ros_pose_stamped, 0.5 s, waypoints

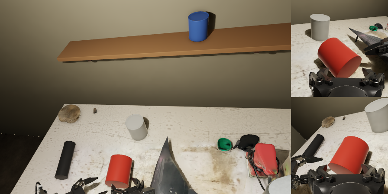R 369 92 115, 50 70 -51, 52 -72 -46, 89. L 349 187 101, 63 -57 -53, -58 -80 18, 89. Camera 157 -210 894, 64 27 -72, 18 -96 -20
right_pose: {position: {x: 0.3695, y: 0.0922, z: 0.1153}, orientation: {x: -0.854, y: -0.164, z: -0.359, w: 0.339}}
right_gripper: {position: 0.0893}
left_pose: {position: {x: 0.3494, y: 0.1871, z: 0.1013}, orientation: {x: 0.843, y: -0.230, z: 0.432, w: 0.223}}
left_gripper: {position: 0.0889}

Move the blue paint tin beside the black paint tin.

right_pose: {position: {x: 0.3605, y: 0.0970, z: 0.1081}, orientation: {x: -0.855, y: -0.166, z: -0.353, w: 0.342}}
right_gripper: {position: 0.0894}
left_pose: {position: {x: 0.3456, y: 0.1871, z: 0.0953}, orientation: {x: 0.843, y: -0.233, z: 0.430, w: 0.225}}
left_gripper: {position: 0.0894}
